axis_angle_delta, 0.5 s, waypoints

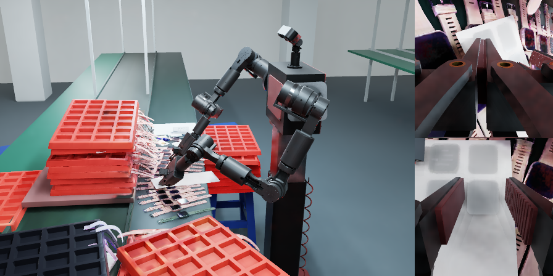R 515 32 39, 59 16 -79, 27 -96 1, 40. L 540 118 39, 36 -67 -65, -19 -73 66, 0. Camera 510 1776 855, -10 -93 -34, -99 10 0

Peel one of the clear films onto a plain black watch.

right position: 0.2 -0.1 -0.2; rotation: 0.67 -0.69 -0.28 0.4; gripper: 4.2
left position: 0.0 0.1 -0.5; rotation: 0.23 0.79 -0.56 0.2
